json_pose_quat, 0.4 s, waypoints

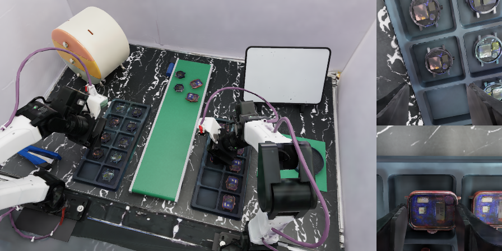R 270 -147 36, 1 64 -77, 100 -1 0, 44. L 195 248 98, 47 -10 -88, -22 -98 -1, 54. Camera -192 -159 888, 54 13 -83, 23 -97 0
{"right": {"position": [0.270, -0.147, 0.036], "rotation": [0.238, -0.668, -0.662, -0.243], "gripper": 0.044}, "left": {"position": [0.195, 0.248, 0.098], "rotation": [0.024, 0.962, -0.108, 0.248], "gripper": 0.054}}

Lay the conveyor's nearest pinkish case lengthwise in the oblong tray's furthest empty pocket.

{"right": {"position": [0.260, -0.148, 0.042], "rotation": [0.241, -0.668, -0.662, -0.239], "gripper": 0.023}}
